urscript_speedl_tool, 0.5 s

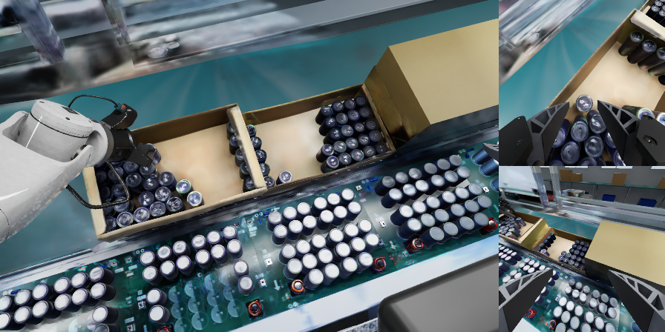R 462 492 316, -55 56 62, 75 1 66, 89. L -240 608 368, 16 85 50, 85 14 -51, 56. Camera 834, 0 89 46, 100 0 0

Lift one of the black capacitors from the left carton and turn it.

speedl(in_tool([0.000, 0.000, 0.000, 0.00, 0.00, 0.00]), a=5) # right
rq_move(2) # right
speedl(in_tool([-0.008, 0.003, 0.026, 0.00, 0.00, 0.00]), a=5) # left
rq_move(122) # left
